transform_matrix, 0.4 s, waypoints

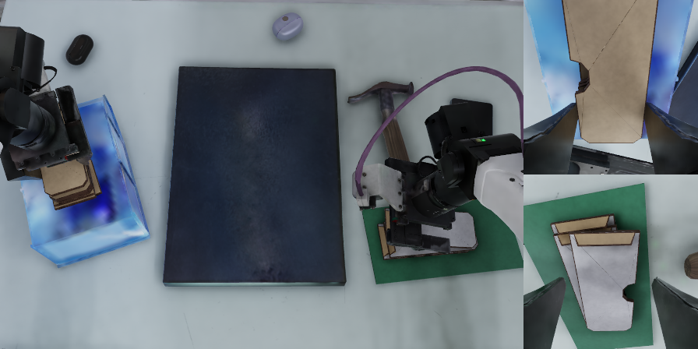R 272 -239 51, 1 32 -95, 100 -4 0, 83. L 312 302 168, 31 11 -94, 35 -94 0, 62. Camera -4 2 880, 39 1 -92, 2 -100 0
right matrix: 0.041 0.999 0.013 0.272 0.948 -0.043 0.316 -0.239 0.316 0.000 -0.949 0.051; gripper: 0.083
left matrix: 0.883 0.349 0.315 0.312 0.329 -0.937 0.115 0.302 0.335 0.002 -0.942 0.168; gripper: 0.062

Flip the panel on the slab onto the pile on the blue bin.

right matrix: 0.042 0.999 0.004 0.270 0.944 -0.041 0.329 -0.237 0.328 -0.010 -0.944 0.053; gripper: 0.084
left gripper: 0.050
